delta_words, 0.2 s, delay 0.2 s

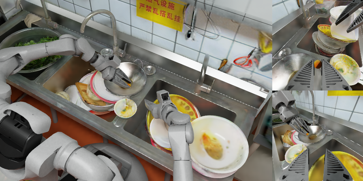R 88 1032 740, -27 58 77, 94 0 33, 56. L -36 1073 875, 67 74 -7, -17 6 -98, 25. Camera 1418, 1 79 61, 100 -1 0

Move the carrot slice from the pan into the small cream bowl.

R right 0 open 1 L left 10 down 24 near 94 tipnear 4 ccw 7 tipright 8 close 3
